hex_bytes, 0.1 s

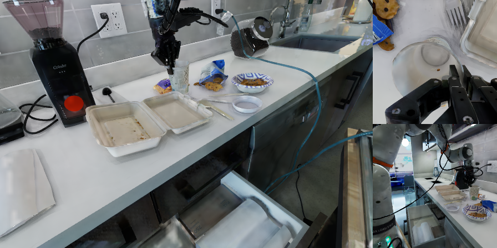R -70 197 640, 7 99 11, -57 13 -81, 5. Camera 301, -4 56 83, 100 8 0

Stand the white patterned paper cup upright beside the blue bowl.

8008008008027F8800FEF
